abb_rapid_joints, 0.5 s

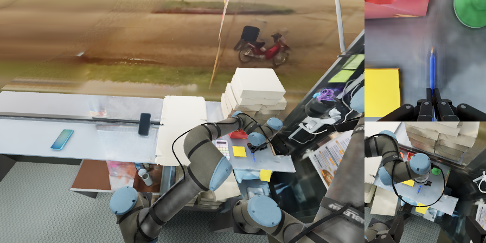R joints -121 -63 -91 -102 107 -51, 244 -518 512, 38 12 -92, 36 -93 3, 87. L joints -143 -146 -53 -73 89 -53, 388 -427 20, -1 0 -100, 0 -100 0, 5. Camera -116 40 948, 62 4 -78, 6 -100 0
T_ROB_R: MoveAbsJ [-121.5,-62.8,-90.8,-102.0,107.1,-51.4], vmax, fine, tool0;
T_ROB_R: g_MoveTo 87.3;
T_ROB_L: MoveAbsJ [-142.7,-146.0,-53.0,-72.7,89.2,-52.7], vmax, fine, tool0;
T_ROB_L: g_MoveTo 5.0;

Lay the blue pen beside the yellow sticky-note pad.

T_ROB_L: MoveAbsJ [-142.7,-146.1,-53.1,-72.5,89.2,-52.7], vmax, fine, tool0;
T_ROB_L: g_MoveTo 32.2;
